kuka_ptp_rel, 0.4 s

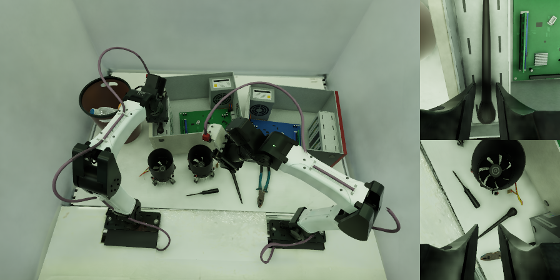R joints 56 77 76 -50 -8 -11, 170 -17 232, 22 59 -77, 94 -34 0, 25. L joints -14 91 79 -49 -10 -18, 361 235 172, 50 5 -87, 11 -99 0, 25. Camera -170 11 990, 48 3 -88, 6 -100 0

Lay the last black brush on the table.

R: GRIP(25.9)
L: PTP_REL {A1 0.03, A2 -0.15, A3 -0.04, A4 -0.01, A5 0.00, A6 0.09}
L: GRIP(0.0)
